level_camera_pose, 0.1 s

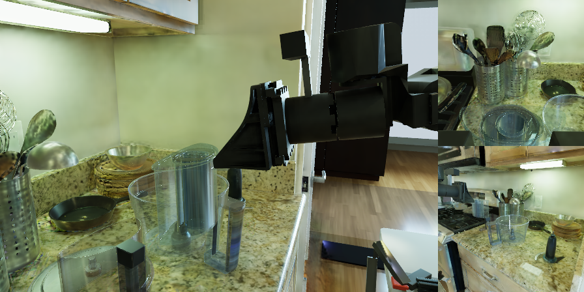R 7 122 420, -94 16 30, 30 0 95, 18. Camera 378, 0 24 97, 100 0 0
R502531355406516530530500595018

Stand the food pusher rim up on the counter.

R503541353405518526526500597000
